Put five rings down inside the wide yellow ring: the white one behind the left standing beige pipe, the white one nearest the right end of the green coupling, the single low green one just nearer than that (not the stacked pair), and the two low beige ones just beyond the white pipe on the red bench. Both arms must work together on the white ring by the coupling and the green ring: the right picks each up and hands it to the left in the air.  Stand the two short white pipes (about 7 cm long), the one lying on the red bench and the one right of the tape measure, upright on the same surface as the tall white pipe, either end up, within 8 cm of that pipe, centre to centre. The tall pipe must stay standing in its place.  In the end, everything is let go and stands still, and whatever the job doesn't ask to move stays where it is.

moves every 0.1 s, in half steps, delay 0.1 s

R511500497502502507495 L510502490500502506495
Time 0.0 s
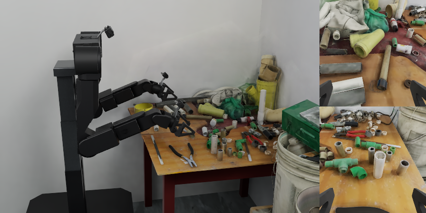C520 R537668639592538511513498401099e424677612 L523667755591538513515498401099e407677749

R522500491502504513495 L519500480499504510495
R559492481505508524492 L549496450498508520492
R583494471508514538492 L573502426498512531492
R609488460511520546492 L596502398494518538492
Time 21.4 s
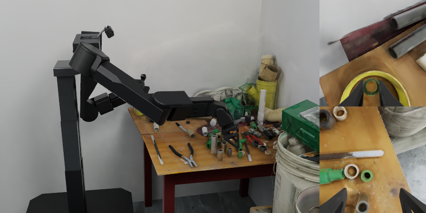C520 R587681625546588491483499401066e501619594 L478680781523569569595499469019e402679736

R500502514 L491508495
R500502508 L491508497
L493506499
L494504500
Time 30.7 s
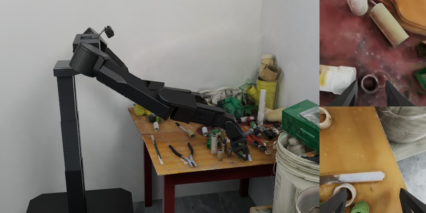C520 R596694622546588491482499402066e506621608 L575698719553585495493499400035e475651745

R497504500
R497504500
R497504500
R497502500 L500500500
R497500500
R499494501 L500506503
R499490501 L501510501
R499482501501498499500 L500516503
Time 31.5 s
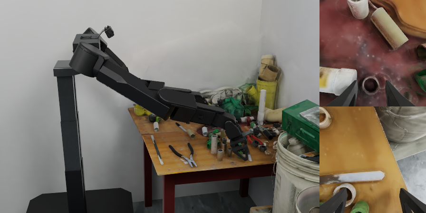C520 R596694622546588491482499402066e506621608 L575698719554584495493499400035e475651745

R502476504501494499500 L499518501
R506470511500476494500 L497518500
R513464515500460489500 L496514499
R516464512498456487500 L497510497
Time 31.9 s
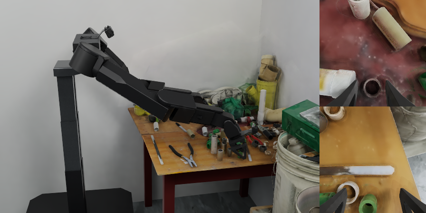C520 R594694626546589498493502400066e505621606 L576699719555583496493499400035e475651745

R520464505498460487500 L498508496
R524474501498476490500 L498508496e506492505
R528484491496490493500 L498506496e507492507
R529490484494498495500 L500502503503500500495
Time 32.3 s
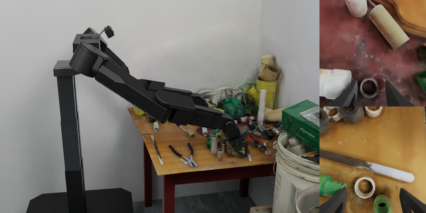C520 R594694629548587511517503401066e504621602 L575700718554584494493498400035e476650745

R531486502497500494500 L500502508500498500495
R527478509498498493500 L500504506500498500492
R524476506497498494500 L499504504500498500492
R518476501497498494500 L499502501500498500492
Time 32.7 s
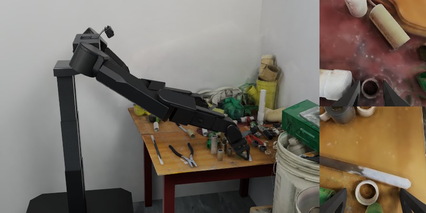C520 R596697628548587511517503401066e505621606 L576700719554584496493499400026e476650745

R520476499497500494500 L499500499500500500492
R518472501497498494500 L500500497500502500492
R517472502 L500498497500500500495
R517472502 L500500497500500500495
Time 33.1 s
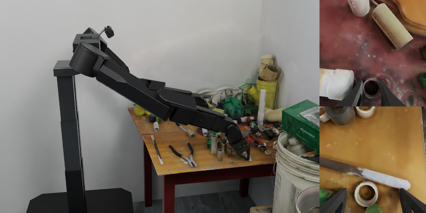C520 R597697628548587510517503401066e506620607 L576700719554584496494500400022e476650745

R519472504497498494500 L500500497500500500506
R516474504
R513480504
R506492505
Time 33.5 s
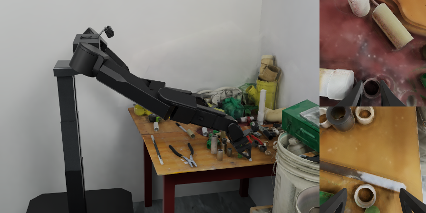C520 R598694628550586509517501401066e506619607 L576700719555584496494500400022e476650746

hold
hold
hold
hold
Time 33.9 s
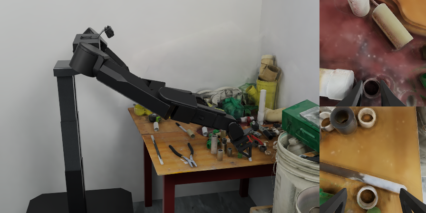C520 R599694628550586510517501402066e506619607 L576700719554584496494500400022e476650746

hold
L500492497497502500500
R500500497 L498488496
R498502496 L493468502499498499500
R497504494 L492448506500496494500
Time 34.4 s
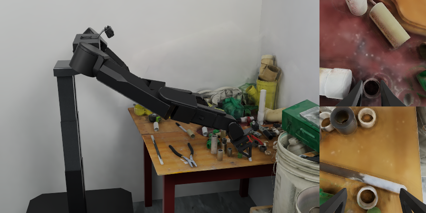C520 R599694628550586510517501402066e506619607 L575699718553585495494499400022e475650746

R496508493 L467426518502486483500
R493512493 L439418527502474477500
R493514493 L406442541501472479500
R491516492 L394460557502468483500
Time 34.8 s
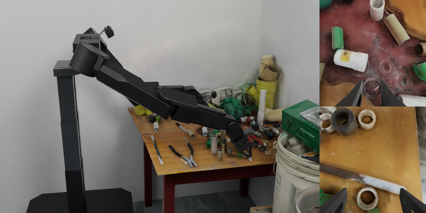C520 R599694629551585510517501402066e506619607 L567687723559580505508500400022e467657749

R488518492 L391470576505464486500
R488518492 L391474576504466487500
R490514493 L390472573504466487500
R493510493 L388472576504462487500
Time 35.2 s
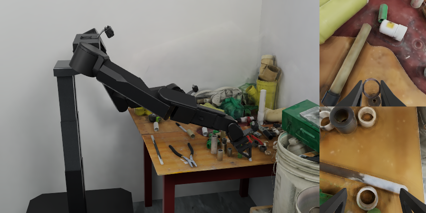C520 R599695629551586510517501402066e506619607 L545683736561576524533503406022e449668753

R493510493 L386474574504464487500
R493510493 L383478572504464490500
R494508492500500503495 L381478574504464490500
R497504494500500500495 L382478573504464490500
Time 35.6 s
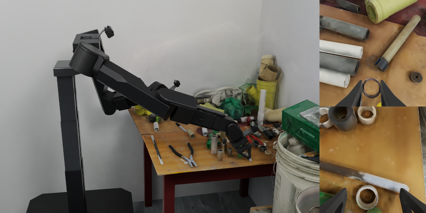C520 R598696629550586510518501402066e506620607 L522680750557571542556504418022e431673755

R501500496500500500492 L378480572505464491500e389522467
R500500494500500500492 L378482569504464490500e385522450
R500500494500502500492 L372484561500462489500
R500500494500502500492 L374480558501464490500
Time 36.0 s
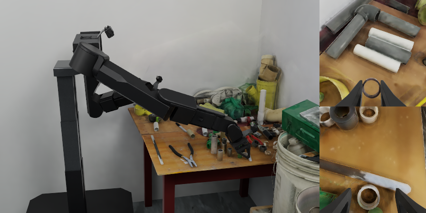C520 R598696629550586510518501402054e506620607 L499677764548565558575503434022e411677751

R500500497500500500492 L382484562501466493500e403500445
R498500496500500500492 L389492557500468494500e409498436
R500500497500500500492 L420520532489474500500
R500500494500500500492 L459538517486488506500
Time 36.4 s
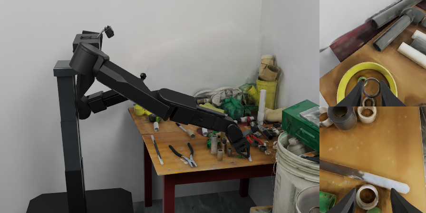C520 R598696628550586510518501402041e506620607 L478676774538564567587501451022e394677743

R500500500500500500492 L486532512489494506500
R500500500500500500492 L490524510495496506500e495500482
R500500500500500500492 L493516510496496504500e497502480
R500500500500500500492 L492510506497494503500
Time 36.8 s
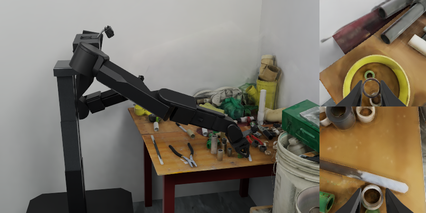C520 R598696628550586510518501402028e506620607 L475680775535569563588499453022e391676741

R500500500500500500492 L494506503
R500500500500500500492 L493506504
R500500500500500500495 L494504503
R500500500500500500495 L494504503
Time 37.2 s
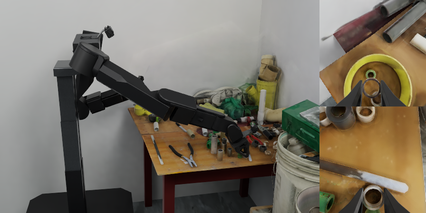C520 R598696628550586510518501402025e506620607 L475681775534570563589499454022e391676740

R500500500500500500506 L497504503
L497504503
hold
hold
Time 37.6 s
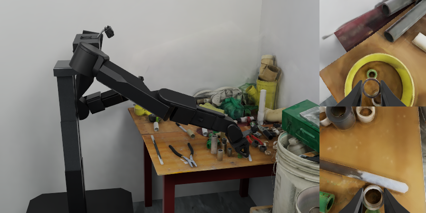C520 R598696628550586510518501402025e506620607 L474681775533570563589499454022e391677739

hold
R501496501 L500502500497500500500
R504492501 L500506500
R510482504 L501516501492500503500
R514472505 L504526501487502507500
R520462511 L506530505486500509500
R527452512 L509530508483500509500e517504494
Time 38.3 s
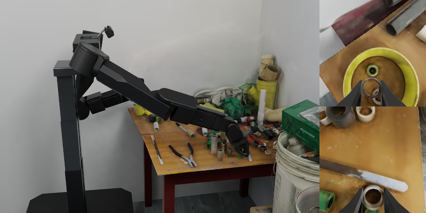C520 R598695628549587509518501402025e506619607 L474686774530576558589499455022e391677739

R526434513 L509528511485500508500e517504491
R520426514 L506526508486496506500
R494418541513498504500 L506520500489500506500
R473414555523502513500 L507512501493500502500
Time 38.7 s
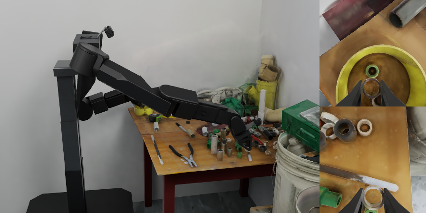C520 R600686628547588508516500401025e507616605 L475691776525583550589500455022e394677739

R446428587539502523500 L503504503497500500514
R427446610546504530500 L503500503500500500508
R415458623549502532500 L504498504e505502489
R406472618548502534500e476552488 L504498504e504502487
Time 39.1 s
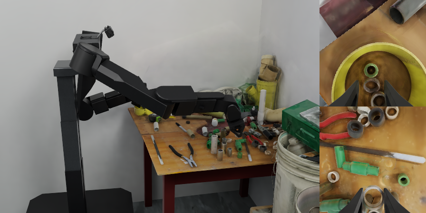C520 R588675641530591527505527404025e504616597 L475693776525584548589500455031e394677738

R411470603546506535500e474554495 L501490496503500497500
R414462606549506535500 L500480494507502496500
R420458609549504535500 L492458485517502491500
R421458613551504534500 L489442471522502485500
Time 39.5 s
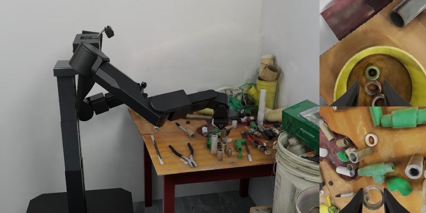C520 R570672657508584553485554417025e499625595 L475691777525581552589501455030e394677736

R423464611549504535500 L505436447516512477513
R423464609551504537500 L525432441512520473513
R431462600551506537500 L566432433499532463508
R436460594551506537500 L595440425486542457500
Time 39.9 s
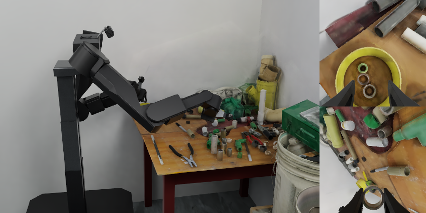C520 R555666674493562578462570440025e494635598 L478680768542570557585492448042e392677733

R439460588549506535500 L607440427486546457500e540504565
R443460584549506535500 L611430437490546455500e549502573
R443460581551506537500 L603432435490546455500
R447460579551508539500 L588438429486544457500
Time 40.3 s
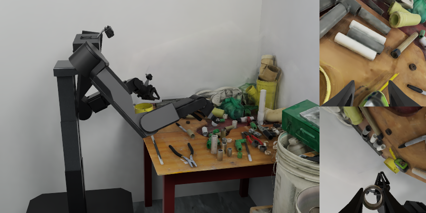C520 R544661688486532594439572467025e487648606 L499671753575559530558461428042e398677741

R451462572546508535500 L576440431487544458500
R455464565542506528500e438572601 L567442434489544456500
R467466546532504519500e452552589 L557446436487542458500
R481466540524504512500 L549460442489540462500
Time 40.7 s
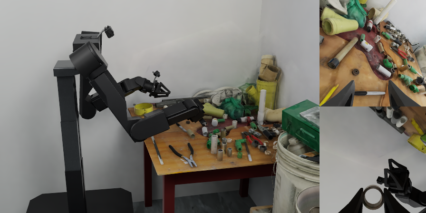C520 R535658699487503599421560488025e477661618 L515657735595531494515438423042e403677747

R492474520513500504500 L543460442489540462500
R499480507508500500500 L541464442488540464500
R499480507507500498500 L541472442488536466500
R497482509507500498500 L542482438491534469500
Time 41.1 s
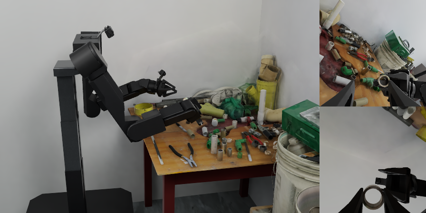C520 R534656701489497599418557493025e474664624 L523647721593499463473432432042e408676753

R497482509507500498500 L535506439495524485500
R496484510 L530528451500510497500
R496488510 L516526463
R497492509 L509518467
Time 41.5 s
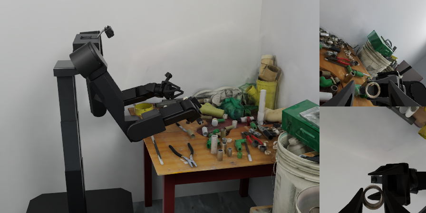C520 R534655702489495599419558494025e473664625 L529647712587488453457433439042e416676754

R500496503 L504502479
L502496489
L500494489
L498494490
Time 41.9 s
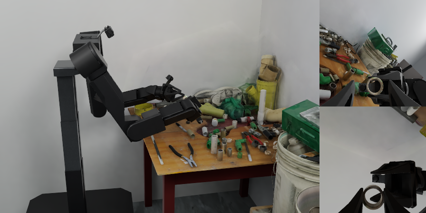C520 R534654702489494599419558494025e473664625 L530649710587488452458433439042e417676753

L498496490
L498494490
L500496492
L501496496
hold
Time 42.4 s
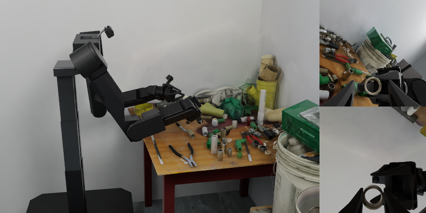C520 R534654702489494599419558494025e473664625 L530649709587488452457433440042e417676752

hold
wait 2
L501502496
L504504493
L509508484
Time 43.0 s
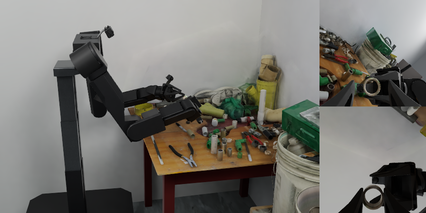C520 R534654702489494599419558494025e473664625 L530648708587487452456433440042e417676752

L514512480
L513514477
L512514478
L509512484
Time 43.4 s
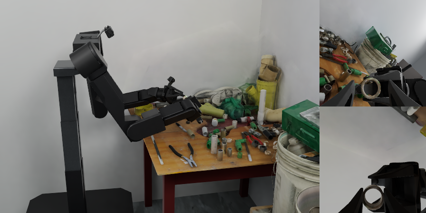C520 R534654702489494599419558494025e473664625 L533650705587487452456433440042e419677750

L507510487
L505508491
L503506494
L503502497500500500495
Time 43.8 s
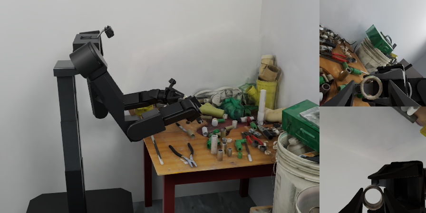C520 R534654702489494599419558494025e473664625 L534652702587487452456433440042e420677748

L501502499500500500495
L500500500500500500492
L500502500500500500492
L500500500500500500492
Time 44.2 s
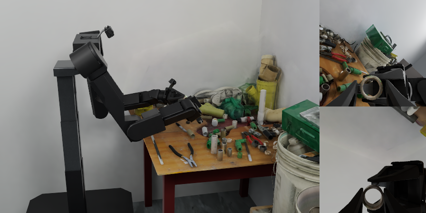C520 R534654702489494599419558494025e473664625 L534652702586487451456433440033e421677748

L500502500500500500492
L500500500500500500492
L500500500500500500492
L500500500500500500495
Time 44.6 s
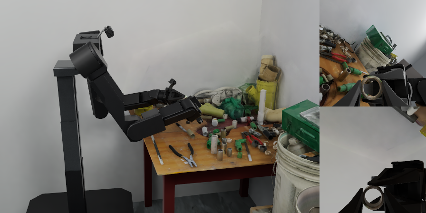C520 R534654702489494599419558494025e473664625 L534652702587487452456433440026e421677748

L500500500500500500495
L500500500500500500506
hold
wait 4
R500500500500500500514
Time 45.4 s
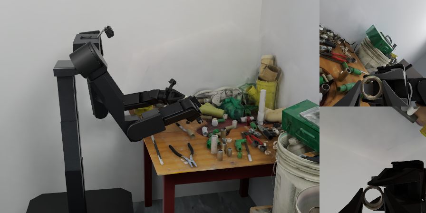C520 R534654702489494599419558494025e473664625 L534652702587487452456433440026e421677748

R500500500500500500514
R499502501500500500510
hold
hold
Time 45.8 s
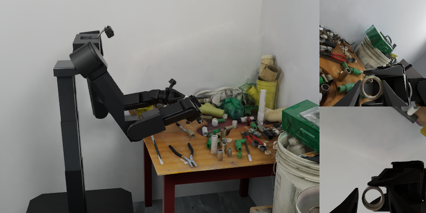C520 R534654702489494599419558495037e473664625 L534652702587487452456433440026e421677748

hold
R501502487
R503504473
R510508449490500496500 L489502509
R518516426483500492500 L476504516
R526522437463500481529 L458512545506490508500
R532518466450496472529 L443522573512482517500
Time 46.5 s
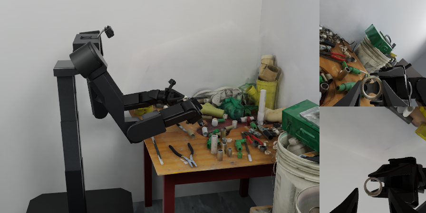C520 R535656694488500599420559491043e475662619 L532653702587489452457433439026e418677748

R530504495445492465517 L444518606521466525500
R530508498442492462500 L453512620528458532500
R529514492442492465500 L451496619525456529500
R531518488441494466500 L447496618526456527500
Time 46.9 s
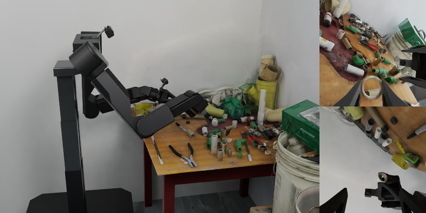C520 R541659694489537592435567465065e486652613 L523662721595518474490438422026e406677749

R538514483441494466500 L438504615525458529500
R539512479442494465500 L433510612526458530500
R546516469439494465500 L423512614526458530500
R548518463441494466500 L419512613525460532500
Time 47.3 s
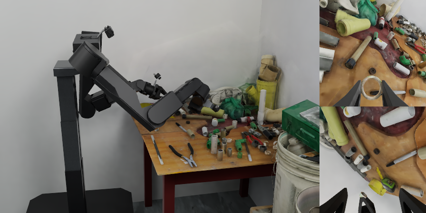C520 R548663693498571570452561437065e496640613 L512666744590543510530457415026e400677749

R555518456440496468500 L409514615526460533500
R559522449440498468500 L406514615526460530500e455490513
R565524440440498468500 L403520609522462532500e454490509
R566526439440498471500 L404528605519462535500
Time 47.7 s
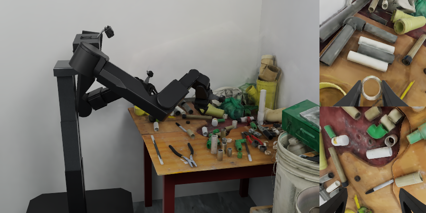C520 R557665688516591538468541414065e505626616 L494670766569558543561485422026e395675751

R567524437440500471500 L441538571508476527500
R568520443440498468500 L470552541496490521500
R557526460451496473500e513484545 L485550519492496517500
R551536469461498480500e504502545 L489534514495498511500
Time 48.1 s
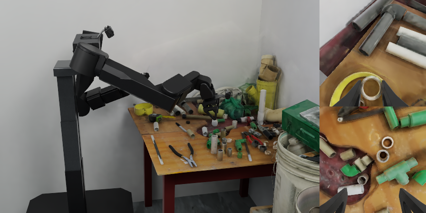C520 R571669678538593501476511403065e510617621 L484677776552567553573498431026e391674752

R537550472479502494500 L493516513
R526564472489504500500 L493506513
R518550475494506503500 L493500513
R509536481497506503500 L493500513
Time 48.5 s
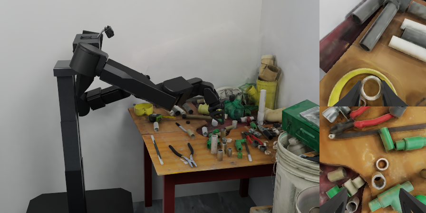C520 R578676675544589491479500402065e510618628 L484680776550570552573499431026e390674752

R507512490 L493500513
R503506494 L493500513e496500499
R500506494 L495500509e496500496
R500506494 L496502502
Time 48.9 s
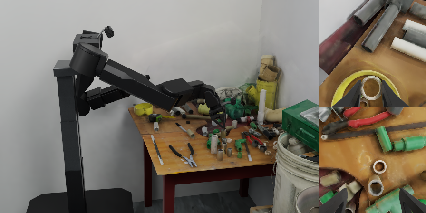C520 R579678674544589490477500403065e510619629 L484680778549570552573500431026e390674753

R500506494
R500504494
R500504494
R500502497
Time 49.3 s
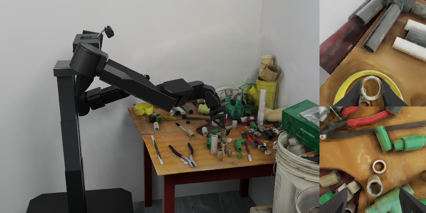C520 R579679674543590489477500403065e510619629 L483680778549570552573500432026e390674753

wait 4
R501504499 L500504500497500500509
R504508498 L501508499
R508520497 L501516501496498504500
R511528497 L500528500492500509500
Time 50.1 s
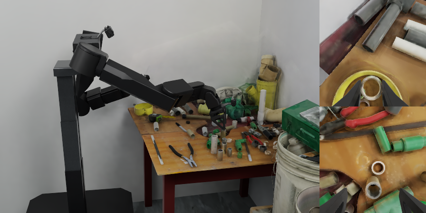C520 R580680673544589489477500403065e510620629 L483681778549570551573499432026e390674752

R511538494 L504536501489500512500
R514542491 L504536504489498512500
R514542488 L509536508490498510500
R512540490 L510534510492500509500
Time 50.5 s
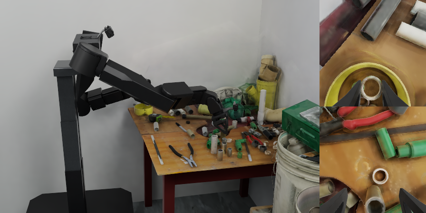C520 R583687672544589489478499402065e509622632 L483688777543578545573499432026e390674752

R511534491 L507532507492500509500
R508528494 L506528508493498510500e516504498
R508524494 L509518508496500507500
R507520496 L509510508497498503500
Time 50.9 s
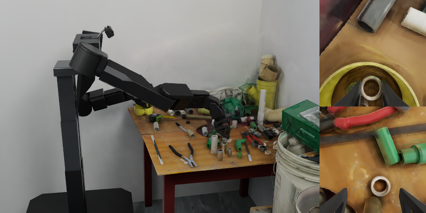C520 R585693671544589489478499403065e508623637 L483694778538583540573500432026e392674753

R505518494 L507506501497500500514
R507514496 L507500501500500500508
R506510497 L506498503
R504504498 L507498501
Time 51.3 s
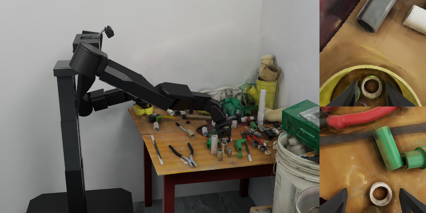C520 R586696671544589489477499403065e508623640 L483696778537584539573499432035e392675753

R504498501 L504490498503500497500
R503494503 L500484497504500496500
R503494503501500501495 L490462488511500488500
R503494503501500501495 L484444479518500484500
